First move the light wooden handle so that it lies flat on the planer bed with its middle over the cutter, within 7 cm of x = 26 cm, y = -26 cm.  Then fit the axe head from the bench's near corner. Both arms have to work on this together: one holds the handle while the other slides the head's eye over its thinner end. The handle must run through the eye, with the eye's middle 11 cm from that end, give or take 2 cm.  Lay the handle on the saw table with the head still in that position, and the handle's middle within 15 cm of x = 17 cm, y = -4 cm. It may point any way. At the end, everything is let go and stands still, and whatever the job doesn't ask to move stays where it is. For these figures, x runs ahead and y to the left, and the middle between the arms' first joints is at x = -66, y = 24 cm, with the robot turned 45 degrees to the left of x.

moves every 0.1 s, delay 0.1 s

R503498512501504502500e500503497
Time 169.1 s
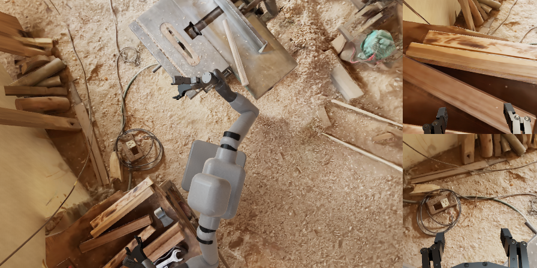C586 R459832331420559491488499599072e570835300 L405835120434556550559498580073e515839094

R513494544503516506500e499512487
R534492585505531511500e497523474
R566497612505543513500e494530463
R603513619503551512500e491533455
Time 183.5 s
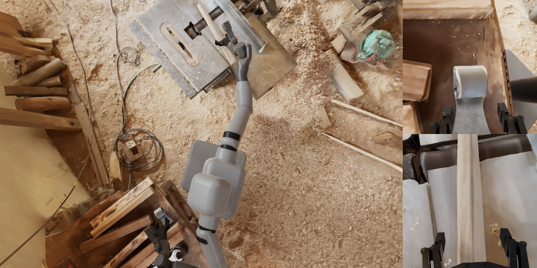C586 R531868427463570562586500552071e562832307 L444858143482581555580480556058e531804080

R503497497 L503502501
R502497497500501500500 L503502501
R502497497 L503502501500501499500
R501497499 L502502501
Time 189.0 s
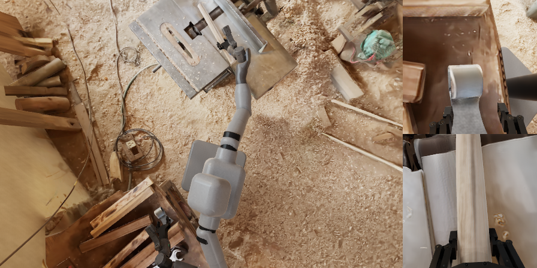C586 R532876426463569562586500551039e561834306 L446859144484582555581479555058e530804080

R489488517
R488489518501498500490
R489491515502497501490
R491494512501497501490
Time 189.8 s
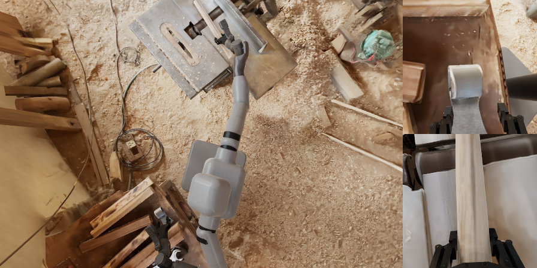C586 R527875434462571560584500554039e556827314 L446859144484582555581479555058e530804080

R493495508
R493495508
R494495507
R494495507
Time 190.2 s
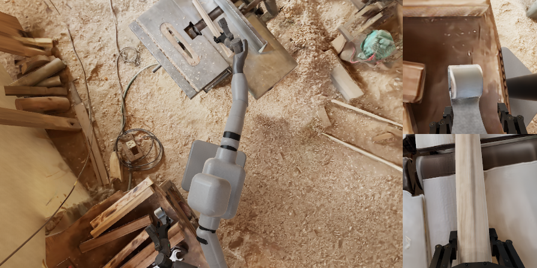C586 R526876436461571559584500555039e554824317 L446859144484582555581479555058e530804080

R495495507
R495495506502499500490
R495495506
R495495506
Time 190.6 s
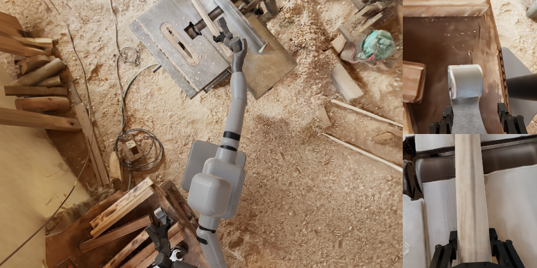C586 R524876437461570559583500555039e552822318 L446859144484582555581479555058e530804080

R496494506
R496495506
R495495506501499501490
R496495505
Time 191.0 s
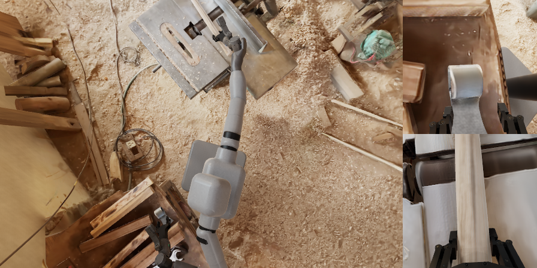C586 R524876439461570559583500555039e551820319 L446859144484582555581479555058e530804080

R497496503
R498498502
R498500502
R498499502
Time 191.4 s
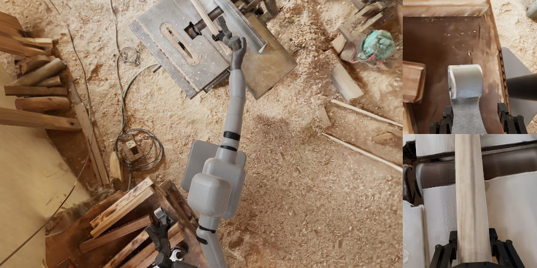C586 R523876440460570560583500556039e550819320 L446859144484582555581479555058e530804080

hold
hold
hold
R499499500500499500534
R499499500500499500534
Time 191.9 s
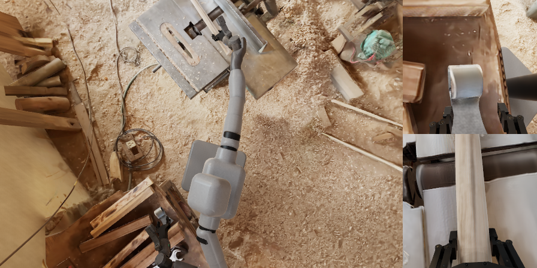C586 R523876440460570559583500556042e549819321 L446859144484582555581479555058e530804080

R500499500500500500529
R500499501501500500510
hold
hold
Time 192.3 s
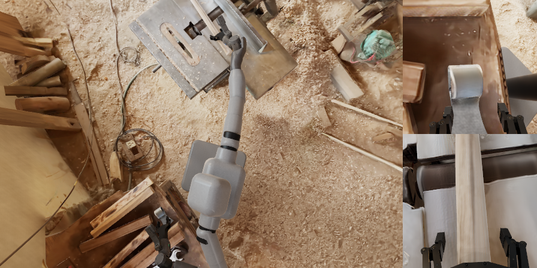C586 R523876440460569560583500556071e550818321 L446859144484582555581479555058e530804080

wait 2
R500499500
R500496500
R499496500
R500498500
hold
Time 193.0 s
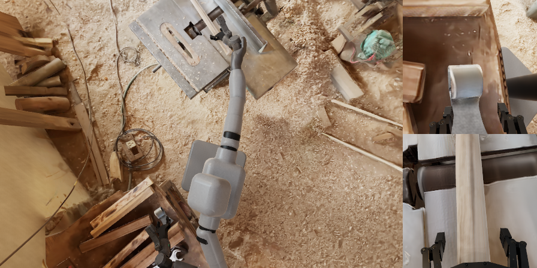C586 R523875440460569560583499556071e550819320 L446859144484582555581479555058e530804080

hold
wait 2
L498505500499500501500
L497509501498500502500
L498510502498500502500
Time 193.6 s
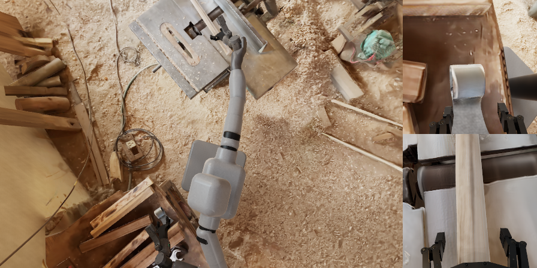C586 R523875440460569560583499556071e550819320 L445861143482583554581481556058e530804080

L499509503498501502500
L499508502499501502500
L499506502499500502500
L500506501
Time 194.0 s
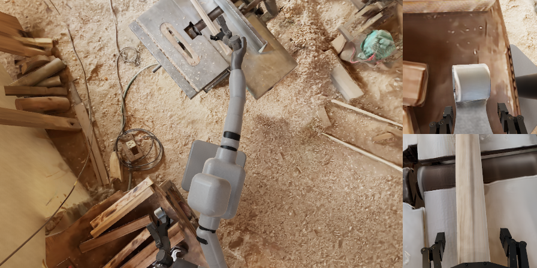C586 R523875440460569560583499556071e550819320 L444865144480583552582485556058e530805080

L501506501499500502500
L500505501e504507503
L501505502500500501500e504507503
L500504502500500502500
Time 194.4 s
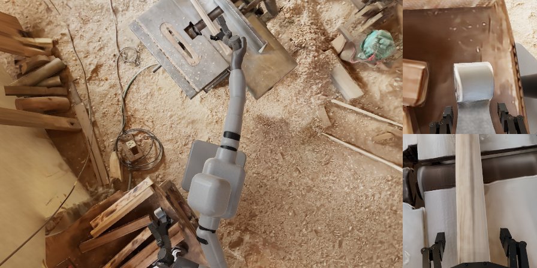C586 R523875440460569560583499556071e550819320 L444867144479584551582487556058e531806081

L500504501
L501504501
L500504501499500501500
L500504500
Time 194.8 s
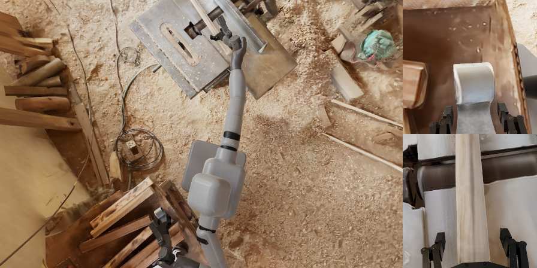C586 R523875440460569560583499556071e550819320 L444869144477584550582490556058e532806081

L501504501499500501500
L501504501
L501503501
L501503500
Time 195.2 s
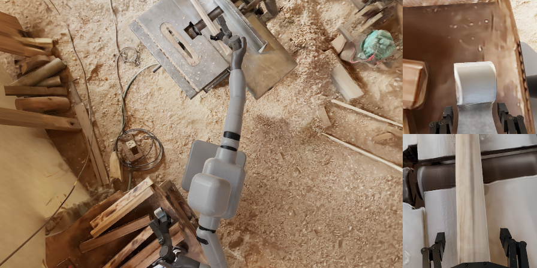C586 R523875440460569560583499556071e550819320 L444870144476584549582491556058e532807081

L500504500
L500505500e502505502
L500503500e503506502
hold
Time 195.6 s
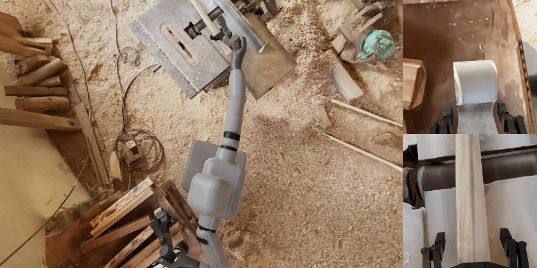C586 R523875440460569560583499556071e550819320 L444872144476584549582491556058e532807081

hold
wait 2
R500502500
R500504500
R500503500
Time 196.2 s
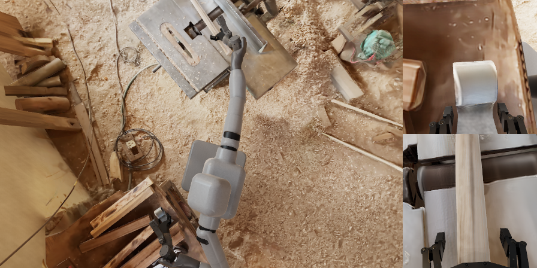C586 R523876440459569560583500556071e550819320 L444872144476584549582491556058e533808082

R500501500500500500460 L500500500500500501460
R500500500500500500460 L500500500500500501460
R500500501500500500460 L500500501500501500460
R500500501500500500460 L500500501500501500460
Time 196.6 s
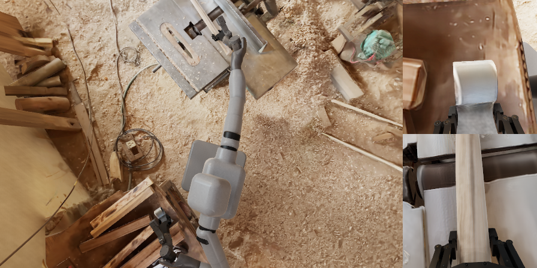C586 R523876440459569560583500556039e550819321 L444872144476584549582491556046e533808082

R500501500500500499462 L500500500500500500460
R500500500500500499461
R500500500500500500461
hold
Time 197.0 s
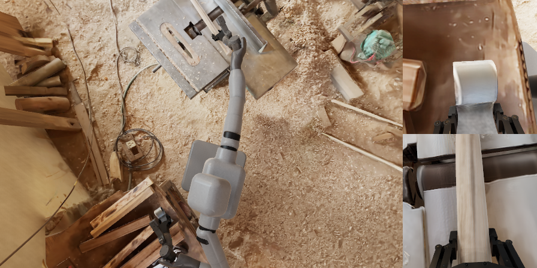C586 R523876440460569560583500556039e550819321 L444872144476584549582491556046e533808082

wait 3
L498481506506501499490
L496462512511501498490
L487462517512502506490
L484473522512502513490
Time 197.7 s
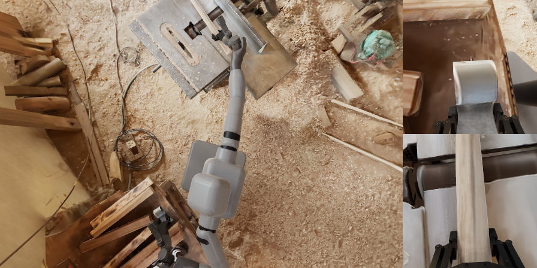C586 R523876440460569560583500556039e550818321 L442861148476577559584486553046e533810083

L487478526513503515490
L488479527513503515490
L487479526513503514490
L488479527514503514490
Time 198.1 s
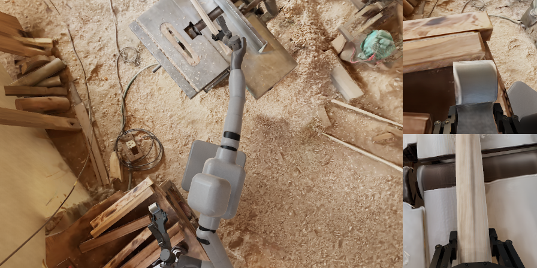C586 R523876440460569560583500556039e549818321 L437853159464559572588495548046e536816086

L488479526514503514490
L488479525513502514490
L488478526513502514490
L488479526513503514490
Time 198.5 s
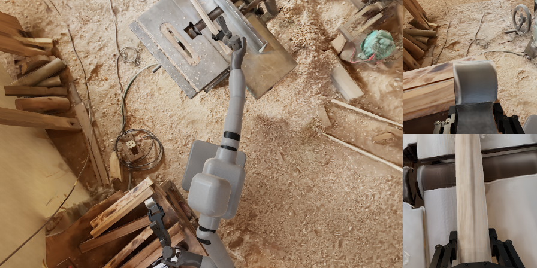C586 R523876440460569560583500556039e549818321 L432845169457537582589505545046e536822089

L488479526513503514490
L487478526513503514490
L493486516508502508490
L497495505503500503490
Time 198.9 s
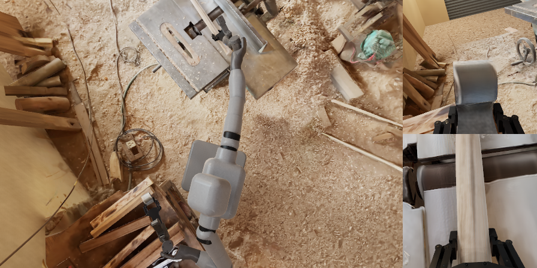C586 R523876440459569560583500556039e549818321 L428838178456517588589513543046e534828091

L499498500
L499497501
L499498501
L500498501
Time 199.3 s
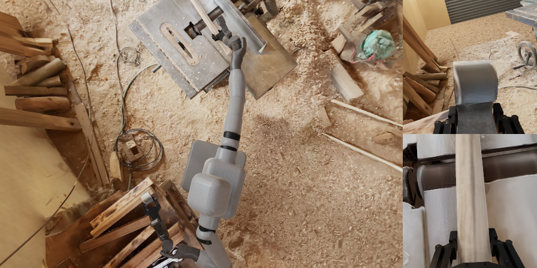C586 R523876440459569560583500556039e550819320 L427838178455516588589514543046e533828091

L500498500
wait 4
R503500495 L501500506
R506500491 L501500512502500500490
R508500489 L502501516503499500490
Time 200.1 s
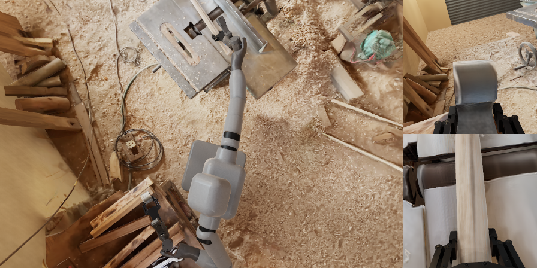C586 R524876438459569560583500556039e552821319 L427838180455515588589514544046e533829092

R508500488 L502501516
R508500488 L502501516502499500490
R508500488 L502501515503499500490
R508500488 L502501515
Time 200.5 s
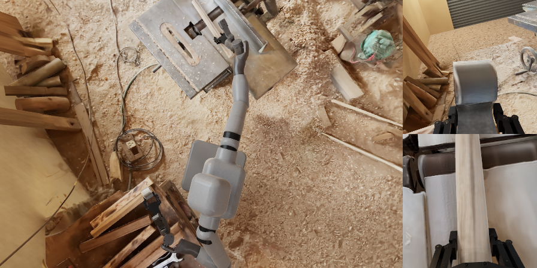C586 R527876434459569560583500556039e556826314 L428838186453512587588513546046e532831093

R506500492 L501500511
R506500492 L501501511502500500490
R506500489 L502502513502499500490
R507500488 L502501515502499499490
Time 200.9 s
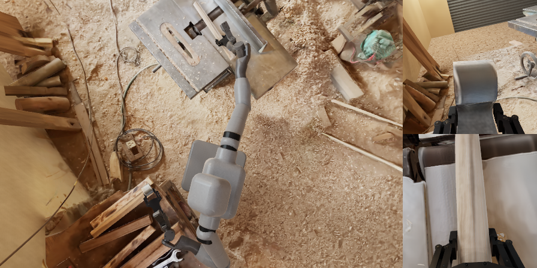C586 R530876430459569560583500556039e560830310 L428839191452509587587512547046e531833094

R508500488 L502500516502499499490
R508500488 L502501516503499500490
R508500488 L503501516
R508500488 L502501515502499500490
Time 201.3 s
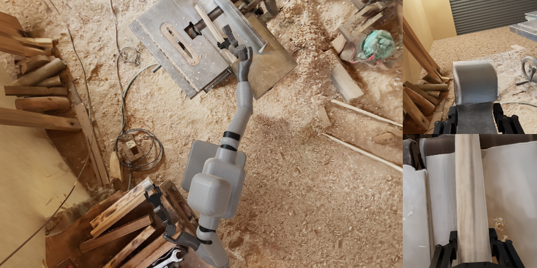C586 R533876425459569560583500556039e563833306 L429839197451507587587511548046e530836096

R506500492 L501500510
R503499496500500499517 L502500511502500500490
R500499499500500499517 L501501513502499500490
R500499500500500500516 L502502515503499500490
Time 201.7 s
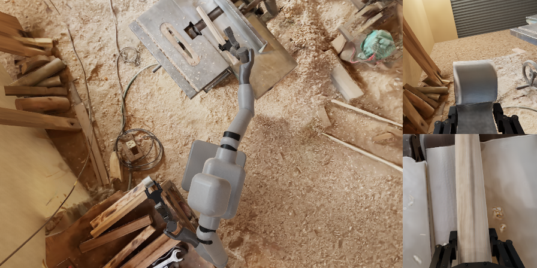C586 R534876423460569560583500556051e565834304 L429839201450505586586510550046e528839098

L502502515
L501502515502499500490
L501501515502499500490
L502502516503499499490
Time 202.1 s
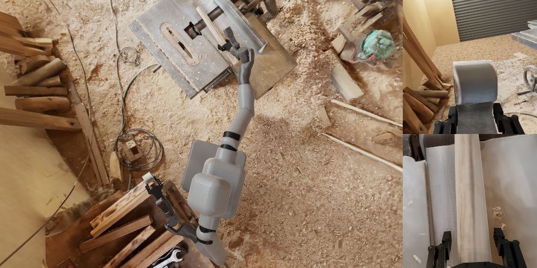C586 R534876423460569560583500556055e565834304 L429839207449502586586509551046e527842101

L501502511
R497499504 L501502511502499500490
R494499508501500500500 L500502512
R492498511 L502501515502499500490
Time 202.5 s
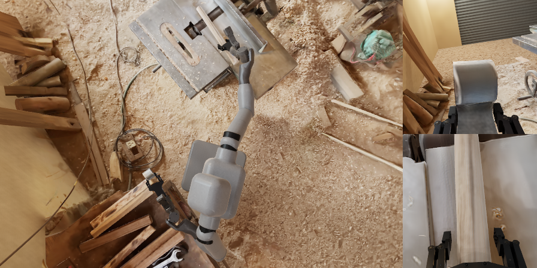C586 R533876425460569560583500556055e564834305 L430840212448499585585508552046e527845104

R492499511501500501500 L502502515502499499490
R492499511 L502502516503499499490
R493500510501500501500 L501502515
R492498511 L502501515502499500490
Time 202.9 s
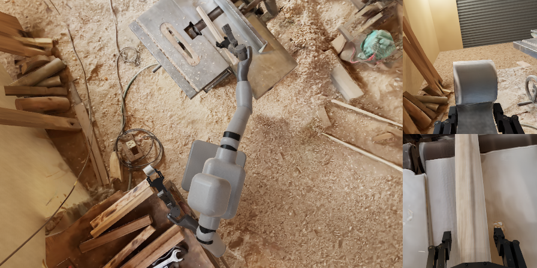C586 R530875429459568561583500556055e561832308 L430840218446497584584506554046e526848108

R494499507 L501501511
R494499507501500501500 L502502511502499500490
R494501509 L501502513
R493500511502500501500 L502502516503500500490
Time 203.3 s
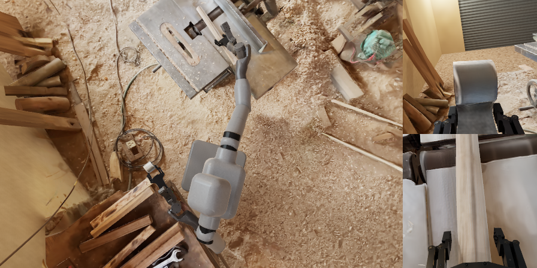C586 R528875432458567562583500556055e559830311 L430840223445495583583505555046e526851113

R492499511 L501501516503499500490
R492501510 L502502515
R492500511501500501500 L503501515502499499490
R493500510 L502502514
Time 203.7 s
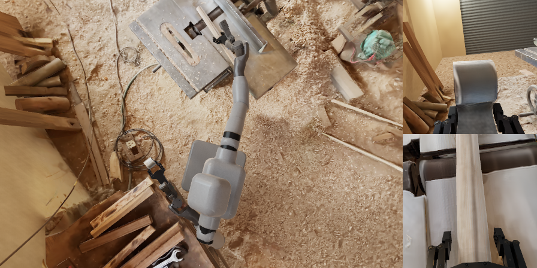C586 R525875436458565563583500556055e555827314 L431840228444492582582504557046e525854117

R495500507 L501502512502500500490
R497500504 L501502510
L501501510501499500490
R500502500 L502501510
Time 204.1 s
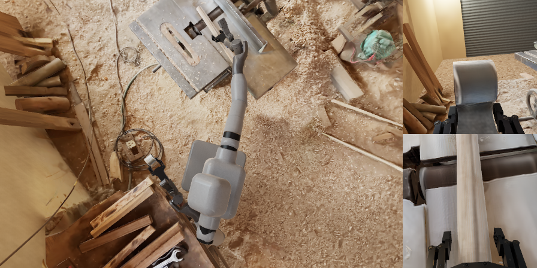C586 R524875438457565563583500556055e553825316 L431841233443490582582503557046e525855121

L502501510502499500490
L501501509
R500502500 L501501508
L501501507
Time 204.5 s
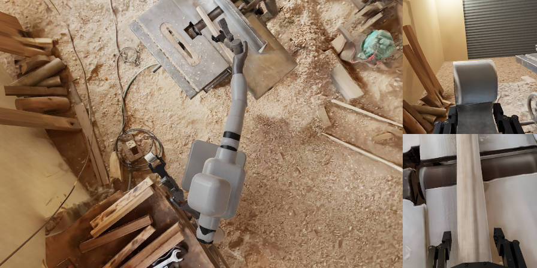C586 R524875438457565563583500556055e553825316 L431841236442489581581502558046e525857124

L501501506501500500490
L501501506
L501501505
R500501500 L501501505501499500490
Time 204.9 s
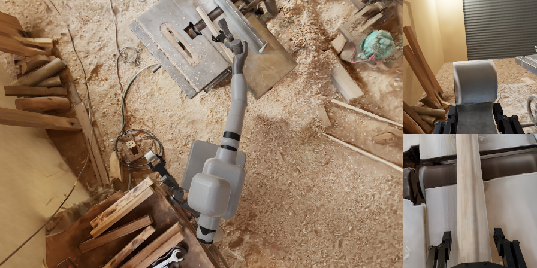C586 R524875438457565563583500556055e553825316 L431841238442488581581501558046e525857126

L501501505
L501501506
R500501500 L501500505
L501500505
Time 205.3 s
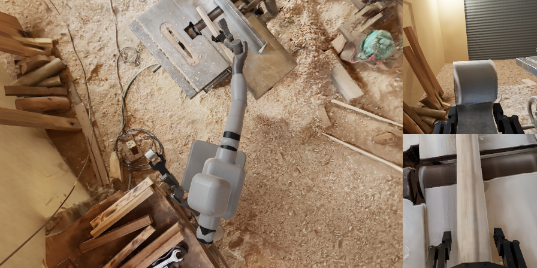C586 R524876438457565563583500556055e553825316 L431841239442487580581501559046e525858127

L501501505501500500490
L501502505
R500501500 L501501505
L501500505
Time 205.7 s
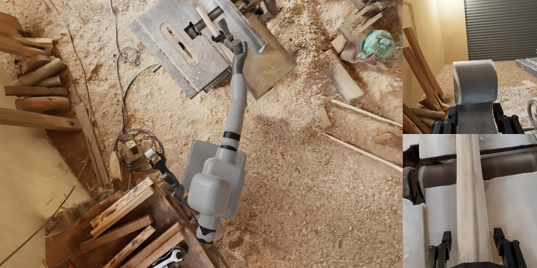C586 R524876438457565563583500556055e553825316 L431842241442486580581500559046e525858129

L501500504
L501501502
hold
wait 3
R500501500500500500460
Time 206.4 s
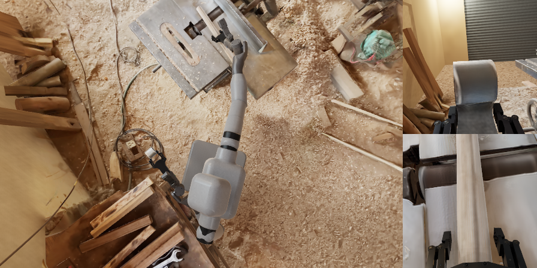C586 R524876438457564563583500556055e553825316 L432841242442486580581501559046e525858129

R500501500500500500460
R500501500500500500460
R500501499500500500462
R500501499500500500462
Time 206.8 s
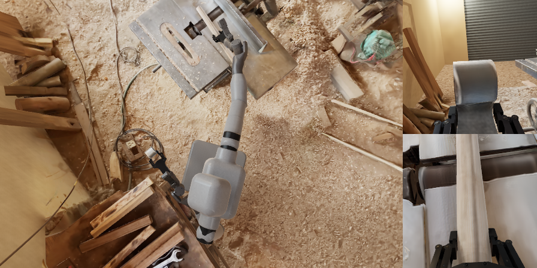C586 R524876438457564564583500556039e553826316 L432841242442486580581501559046e524859130

R500501499500500500462
R488487484503494497490 L486487515502501501490
R475474468506489494490 L473473530504502502490
R469462463509486492490 L466462537506503503490
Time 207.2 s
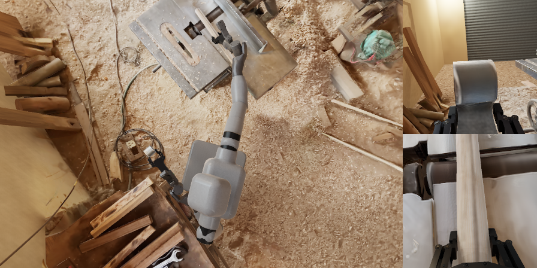C586 R520874431456565562579495562039e557829311 L426837247443484580581500558046e518860135

R468456465511485492490 L467463537505504503490
R468458464510486492490 L466463537504503503490e443501531
R468460463510486492490 L465462536504503503490e440495527
R467460463510486493490 L467463538504504505490
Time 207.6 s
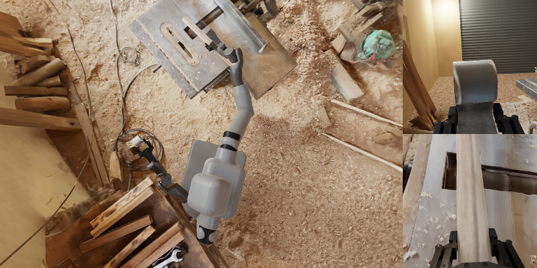C586 R507859416451563560564479574039e565835303 L412824262447478582584498554046e500861149

R468461463509486493490 L467463537505504504490
R481474479506491495490 L479477521503502502490e467489517
R493487494503497498490 L492489506e483495501
R500494501
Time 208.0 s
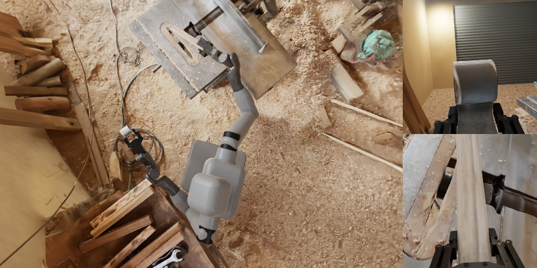C586 R500851406448562558553470580039e570835300 L404815271450473582586499551046e486858157

R498493501
R498493501
R498493501
R499494501
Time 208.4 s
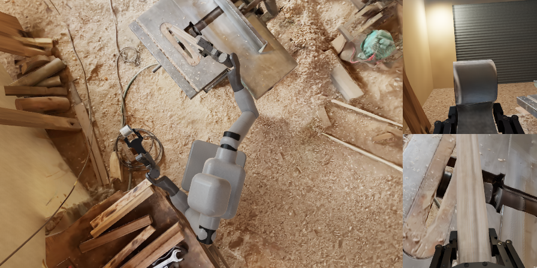C586 R500850406448562558553470580039e570834300 L404815271451473583586499551046e485858157

R499496501
R500498501
hold
hold
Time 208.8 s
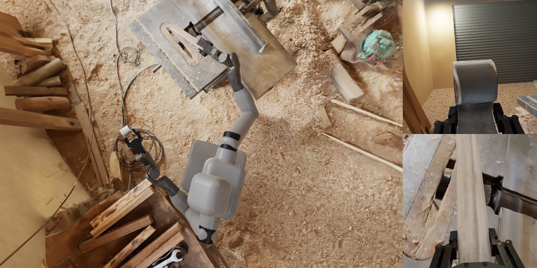C586 R500849406447562559553469579039e570834300 L404814271451473583586499551046e484858157

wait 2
L500501504500501500490e497499501
L502503515500504499490e487495503
L504507530499508498490e475489506
L502510539497511497490e465483509
L496514542495511497490e458476510
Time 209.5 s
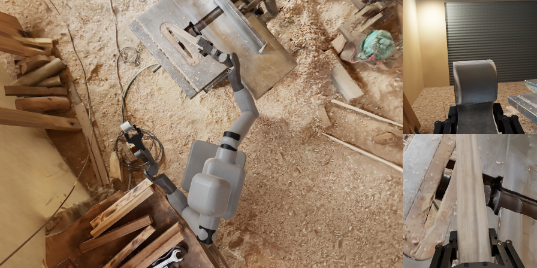C586 R500849406447562559553469579039e570834300 L405817281458476587590496542046e476853159

L488515538494509498490e455470511
L477516531493506498490e455465510
L466514521492503498490e458462509
L458509511492500500490e464461508
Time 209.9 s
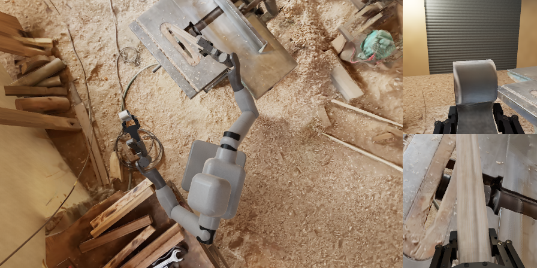C586 R500849406447562559553469579039e570834300 L396824294466486593594493534046e460842162

L456502502494498501490e471465506
L461498497496497501490e479471505
L474497497497497501490e487482503
L489498499e495492501
